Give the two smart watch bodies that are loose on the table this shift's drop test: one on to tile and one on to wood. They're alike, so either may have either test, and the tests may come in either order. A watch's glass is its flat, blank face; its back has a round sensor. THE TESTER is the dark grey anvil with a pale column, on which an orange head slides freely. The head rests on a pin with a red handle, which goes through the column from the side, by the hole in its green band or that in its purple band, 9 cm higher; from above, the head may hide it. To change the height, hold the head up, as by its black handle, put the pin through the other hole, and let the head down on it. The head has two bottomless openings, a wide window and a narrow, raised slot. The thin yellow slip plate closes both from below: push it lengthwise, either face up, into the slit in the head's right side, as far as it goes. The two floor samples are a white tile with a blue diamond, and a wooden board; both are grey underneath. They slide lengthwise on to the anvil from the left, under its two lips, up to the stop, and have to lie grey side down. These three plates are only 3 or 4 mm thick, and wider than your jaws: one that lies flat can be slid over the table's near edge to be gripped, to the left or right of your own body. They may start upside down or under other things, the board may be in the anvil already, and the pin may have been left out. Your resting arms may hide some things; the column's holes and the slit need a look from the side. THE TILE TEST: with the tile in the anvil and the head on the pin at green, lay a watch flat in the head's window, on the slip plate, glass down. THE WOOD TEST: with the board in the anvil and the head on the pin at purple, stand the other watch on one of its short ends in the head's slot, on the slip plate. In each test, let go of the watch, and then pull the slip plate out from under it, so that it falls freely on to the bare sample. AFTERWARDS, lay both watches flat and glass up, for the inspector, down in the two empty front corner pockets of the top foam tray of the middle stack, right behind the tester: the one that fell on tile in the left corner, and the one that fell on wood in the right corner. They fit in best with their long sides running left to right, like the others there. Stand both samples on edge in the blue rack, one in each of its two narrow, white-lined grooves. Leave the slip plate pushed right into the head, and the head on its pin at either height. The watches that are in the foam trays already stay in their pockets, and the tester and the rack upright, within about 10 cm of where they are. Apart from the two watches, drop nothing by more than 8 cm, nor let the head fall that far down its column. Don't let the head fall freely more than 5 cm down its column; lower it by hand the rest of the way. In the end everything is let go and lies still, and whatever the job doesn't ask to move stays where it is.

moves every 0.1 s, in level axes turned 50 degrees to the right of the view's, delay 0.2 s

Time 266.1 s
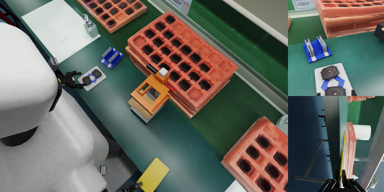C558 R581648239531514594504401513005e578560158 L431640259515557580598502480070e445548150

R494457524497481494500 L502516507500499499500e506520505
R493452533493475494500 L502509504500499499460e508513503
R491454536489473494500 L501503502500499499460
R489452538490471495498 L501501500500500500460
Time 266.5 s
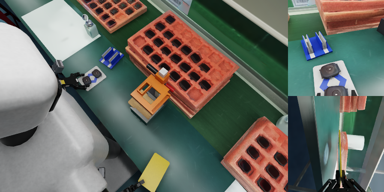C558 R579635246511518598495402518003e592549160 L431646261515557581598501481059e445554152

R488452539491470496498e666473710 L501500500500500500460
R479455542490463498498e627474772 L501500500500500500460
R474452548488455497498e573444766 L501501500500500499460
R489447554491449492498e524407743
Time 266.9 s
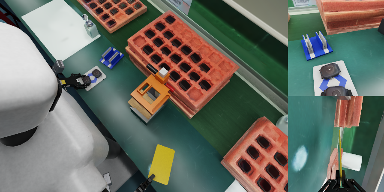C558 R576621258489523597493403522003e623537187 L431646261515557581598501481052e446555152

R514442560495447486498e483372703
R531436569503450487498e459360649
R538430578509454492498e451371592
R533429580514460500498e463408535
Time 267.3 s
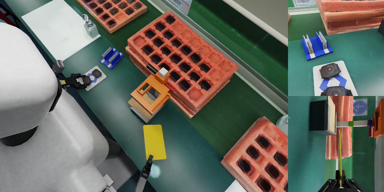C558 R565611269444524579492403524003e636527232 L431646261515557581598501481052e446555152

R520437571515465508498e491464489
R505455554513474512498
R499465543510480513498
R490479524506489509498
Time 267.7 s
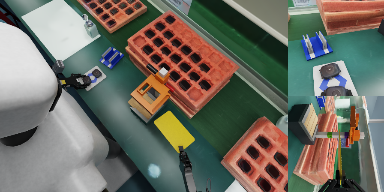C558 R574589294411509544493400505003e630506245 L431646261515557581598500481052e446555152

R485489512505498505498e511523480
R486496500501499503498e506512486
R492493499501499503498
R496495499
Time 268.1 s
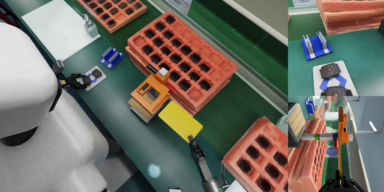C558 R571585301407501536499400500003e635515238 L431646261515557581598500481052e446555152

R496496498
R496497498
R496497498
R497497499
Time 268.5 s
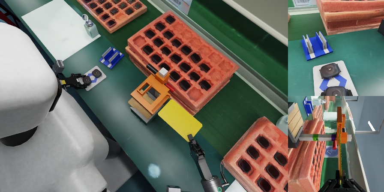C558 R570585301407500536500400500003e636516237 L431646261515557581598500481052e446555152

R498498499
hold
hold
hold
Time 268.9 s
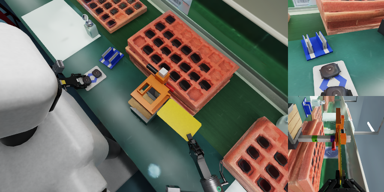C558 R570584300407499536501400500003e636516237 L431646261515557581598500481052e445554152

R498500498501500500498 L503490500499502500490
R497501497502501499498 L505479501499504499490
R495501497 L521476507501515497490
R494501498e503506489 L536481510501525496490e475501506
R495501499e505510486 L547490511501529498490e474512511
R495500501 L552497512502529501490
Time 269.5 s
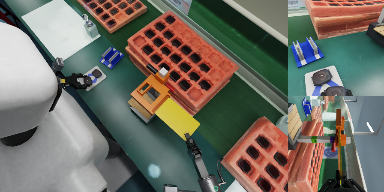C558 R568585299407500536499400499003e636516236 L441640262535557575592495461052e440553153

R494501501 L559504510502530502490
R492503499 L562507508503529503490
R490501499 L546510507503521502490e483524519
R488500499 L531512506502513501490
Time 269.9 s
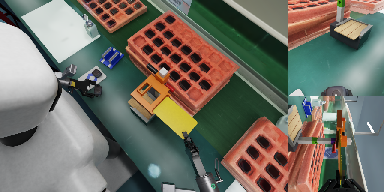C558 R565585299407500536500400498003e637518233 L464642265560558555568498427052e430559159

R487500499 L512513504501506501490
R488500499e502506495 L504510503
R493500499e502506495 L500506502501500500514
R498500500 L500501502501500500514
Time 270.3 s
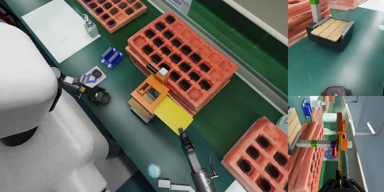C558 R560585298407500536500400498003e637519233 L471647266566558548559500419052e426566164

L499500501500499500512
L499499501
L499498501
L499498502
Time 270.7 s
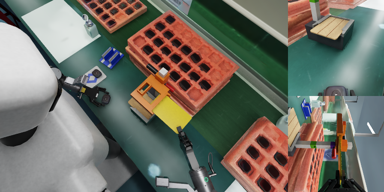C558 R560585298407499536500400498003e637520232 L471648266566558548559500419065e426566164

L499498502
hold
hold
hold
hold
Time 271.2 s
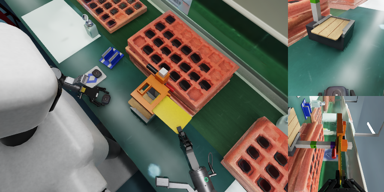C558 R560585298407499536500400498003e637521232 L471647266566557549560500420065e425565164

R491500499 L496488499500501501500
R482500498 L493476498
R476500496 L478475513498506510496
R475500496 L465479528495511519500
R474500495 L454483535495517522500
R474500496 L449490531494520521500
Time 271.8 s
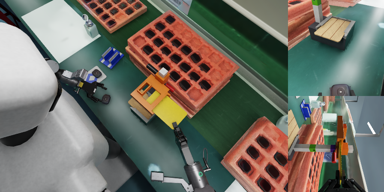C558 R552585298407500537500400498003e638523231 L463640270561568541554503416062e418562169

R480500497 L443501520493521518500
R487500497 L442507511492522516500
R491500498 L454508505493517512500
R491500499 L468506503495512508500e475473534
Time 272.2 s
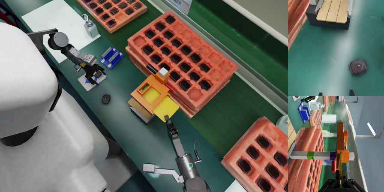C558 R544585296407499536500400498003e638526231 L442639277550585515525503403062e400559187

R494500499 L485504500497506504500e485480519
R498500499 L493503498499502502500
L499502497
hold
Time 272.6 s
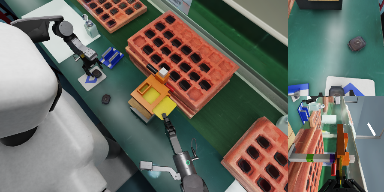C558 R542585296407499536500400498003e638527230 L434640278545589507515500401062e392553197

hold
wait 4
L500509500
L500517500
L501517500
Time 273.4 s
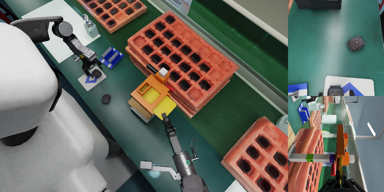C558 R542585296407499536500400498003e638527230 L434642278545589508515501401062e392553198

L502514500e495495511
L501507501500500501460e496494508
L500503499499500501460
L501500500500500500460
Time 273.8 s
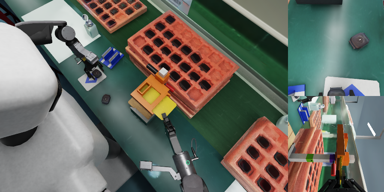C558 R542585296407499536500400498003e638527230 L434647278545589507515500401050e391553200

L501499500500500500460
L501499500500500500460
L501499500500500500460
hold
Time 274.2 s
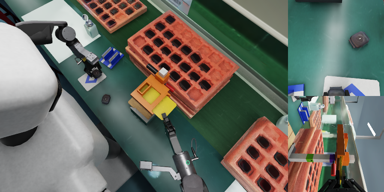C558 R542585296407499536500400498003e638527230 L434647278545589507516500401041e391552200

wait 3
L502488501500500498490
L504475501501500497490
L515461507504500488490
L527452510506500479490e504500489
L529449513507499476490e502500493
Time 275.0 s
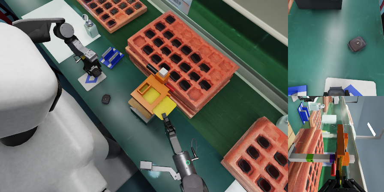C558 R542585296407499536500400498003e638527230 L438638279552585508515500401041e391552198

L528449512506500476490
L529449513507500475490
L530447515508499475490
L531447514507499475490e497497506
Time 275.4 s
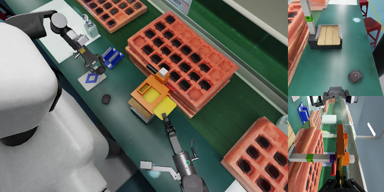C558 R542585296407499536500400498003e638527230 L451615284579559515516504401041e392553196

L531447513507500474490e493493512
L531451510506501476490
L531450511506501475490
L533448512507501475490
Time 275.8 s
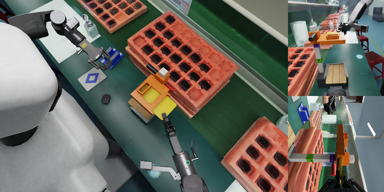C558 R542585296407499536500400498003e638527230 L464593289595524521519507402041e392555198

L534449512507500475490e501514518
L536452511506501476490e505522519
L538457509505502478490
L542462509504503479490
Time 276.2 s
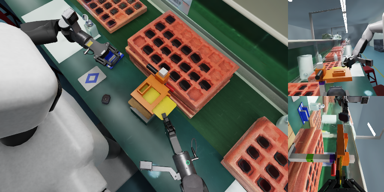C558 R542585296407499536500400498003e638527230 L478572294597487521522508403041e394562204

L545468508503503480490
L552483506501505485490
L558494504498507488490
L551503503497506491490
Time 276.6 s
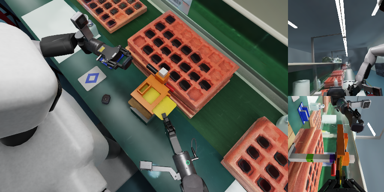C558 R542585296407499536500400498003e638527230 L496561297591463516520506402041e403578212

L543507502497505494490
L525511502498503497490
L511513501
L503510501
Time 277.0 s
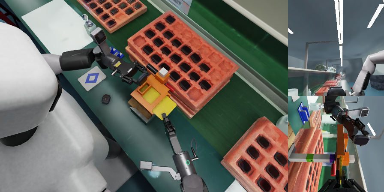C558 R542585296407499536500400498003e638527230 L513564298589455511513501401041e413590219

L501504501
hold
hold
L500502500500500499490
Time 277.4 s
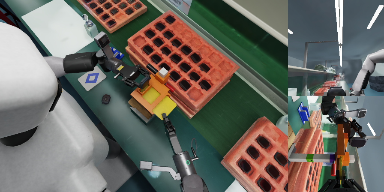C558 R542585296407499536500400498003e638527230 L513566298589455511513501401041e416591219

L500503499500500497490
L501503499
L501504500
L500504500
L500505500
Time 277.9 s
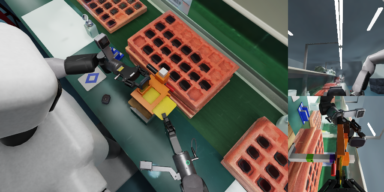C558 R542585296407499536500400498003e638527230 L513567298587453511513501401041e417592219

L501505500
L501505500
L501505499e497498503
L500505499e496497503
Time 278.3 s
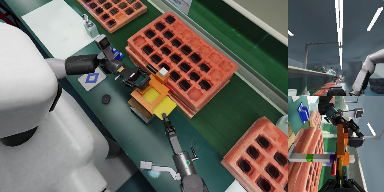C558 R542585296407499536500400498003e638527230 L513568298587452511513501401041e417592219

L500505500
L500505501
L500505500
L500505500
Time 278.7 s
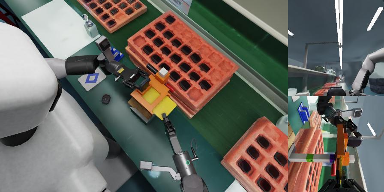C558 R542585296407499536500400498003e638527230 L513570298587453511513500401041e416592220

L501504500
L501505500
L501505500
L500505500e497498504
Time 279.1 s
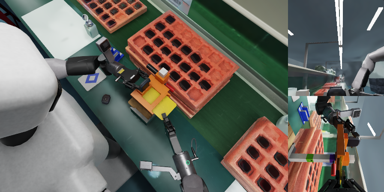C558 R542585296407499536500400498003e638527230 L513572298587452511513500401041e417592220

L500504500e496497504
L500505500
L500504500
L500503500
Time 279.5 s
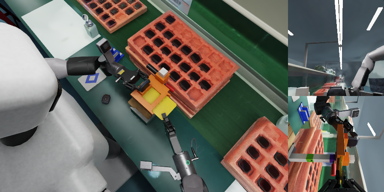C558 R542585296407499536500400498003e638527230 L513573298587452511513501401041e416591221

hold
hold
hold
hold
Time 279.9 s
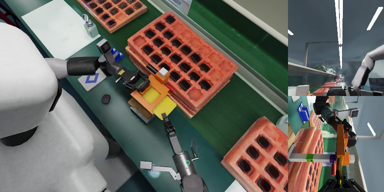C558 R542585296407499536500400498003e638527230 L513574298587453511513500401041e416592221

L501500500500500500514
L501500500500500500513
L500500500500500500512
hold
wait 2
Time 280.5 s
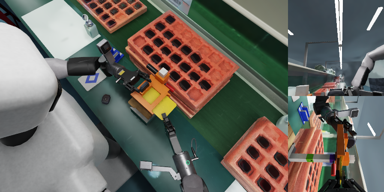C558 R542585296407499536500400498003e638527230 L513574298587452511513500401052e415591221

hold
L492496499500500503500
L485493498500500505500
L483492498500500505500
L485494498499500505500
L491496499
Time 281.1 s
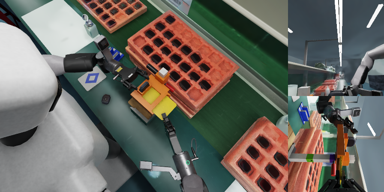C558 R542585296407499536500400498003e638527230 L509572297590457511513501401052e412588220

L497498499
hold
hold
hold
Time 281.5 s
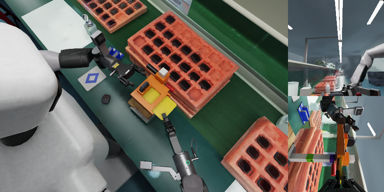C558 R542585296407499536500400498003e638526230 L507571297591459511513501401052e408585219

R514500502
R528500504
R533501506
R530500507
R518500505
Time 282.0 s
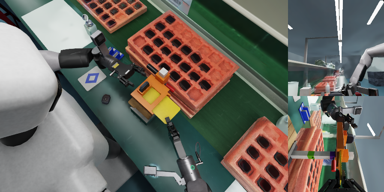C558 R550585296406499535500400498003e638524231 L507571297591460511513500401052e408585219

R507500504
R502500503
R502500503
R502500503
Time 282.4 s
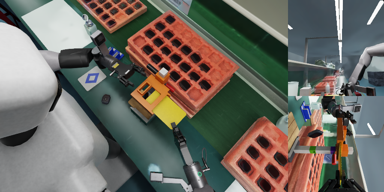C558 R554585297407500535500400499003e638522231 L507571297591460511513500401052e408585219

R502500503
R502500503
R502500503
R502500502
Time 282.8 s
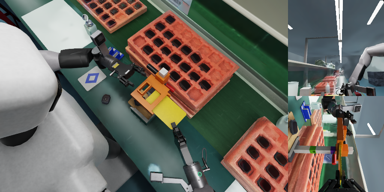C558 R554585297407499536500400498003e638522231 L507571297591460511513500401052e408585219

R501500502
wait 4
R494500499 L493511501499496501508
R487500498 L487521501498491503508
R478499496 L478538501495485507505
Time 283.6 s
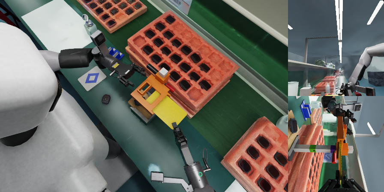C558 R554585298407500537500400498003e638522231 L506572297590460513515500401055e408584216

R473499495500498501498 L472547500493482508500
R477499494 L468553498492481509500
R482499494 L467555498492480509500
R486499495 L469554498492480510500e506491463
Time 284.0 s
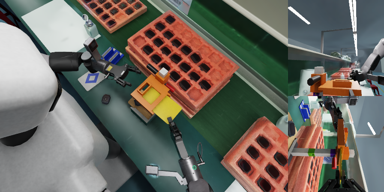C558 R546586297407499536500400498003e638525231 L495589299588471538539496408059e405580206

R487499496 L472552498491480510500e511495463
R492500496500499500520 L479546498490480510500
R496500497500499500520 L486542496489481511500
R497498497500499500515 L499533495488484512500
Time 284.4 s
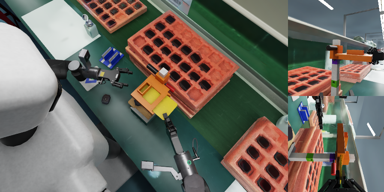C558 R542586297407500536500400498006e638528230 L484610299575490565565495424059e407576193

R497497497 L508527494486485513500
R497497497 L526514493484488514500
R497497497 L540506491482490515500
R498498498 L549496491482492513500e534520486
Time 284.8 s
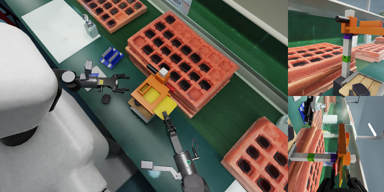C558 R542586297407500536499400498021e638528230 L486623298558521579581497441059e413576183

R499498498 L550492492482492512500e547532493
L539489497488494508500
L530488499493497504500
R510500496 L515495500497499502500
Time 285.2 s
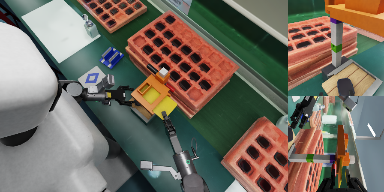C558 R542585296407500536500400498021e638527230 L502624294542550576587501451059e424582180

R520500493 L508495501
R523504493 L502498501
R520504494 L502499500
R512503496
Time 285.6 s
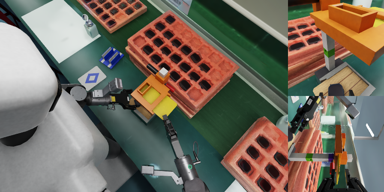C558 R547585294406498535501400497021e638523231 L506623294540553575588501452059e430586181

R505503499
R502502500
R501502500
hold
